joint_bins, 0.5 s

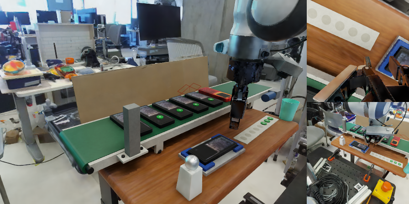R joints -7 21 3 -137 -5 158 -30, 504 -30 57, 1 -1 -100, -51 86 -2, 35. Camera 251 422 295, 75 -55 -37, -59 -81 2

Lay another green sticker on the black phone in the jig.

136 133 97 136 153 124 227 100
